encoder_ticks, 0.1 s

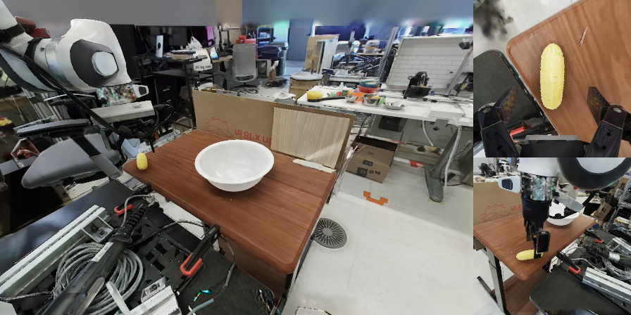R joints 23 16 8 -144 -5 159 -30, 397 240 43, 0 0 -100, 91 -42 0, 82. Camera 191 -332 349, 65 54 -54, 62 -79 -4
2304,2226,2135,413,1986,3855,1704,82

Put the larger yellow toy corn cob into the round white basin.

2318,2254,2122,423,1968,3874,1727,77
